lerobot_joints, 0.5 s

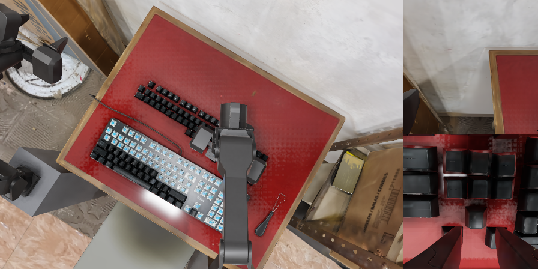R joints 28 121 93 -63 0 27, 348 -119 41, -1 0 -100, 2 -100 0, 22. L joints 1 69 74 -43 -1 1, 352 320 290, 78 3 -63, 2 -100 -2, 86. Camera 292 -84 890, 8 6 -99, 53 -85 0
{"right_j1.pos": 28.4, "right_j2.pos": 120.9, "right_j3.pos": 93.4, "right_j4.pos": -63.1, "right_j5.pos": -0.1, "right_j6.pos": 27.3, "right_grip.pos": 26, "left_j1.pos": 1.2, "left_j2.pos": 69.0, "left_j3.pos": 73.7, "left_j4.pos": -43.4, "left_j5.pos": -0.5, "left_j6.pos": 1.1, "left_grip.pos": 100}

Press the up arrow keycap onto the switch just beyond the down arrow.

{"right_j1.pos": 28.5, "right_j2.pos": 121.7, "right_j3.pos": 91.5, "right_j4.pos": -60.4, "right_j5.pos": -0.1, "right_j6.pos": 27.9, "right_grip.pos": 26, "left_j1.pos": 1.2, "left_j2.pos": 69.0, "left_j3.pos": 73.7, "left_j4.pos": -43.4, "left_j5.pos": -0.5, "left_j6.pos": 1.1, "left_grip.pos": 100}
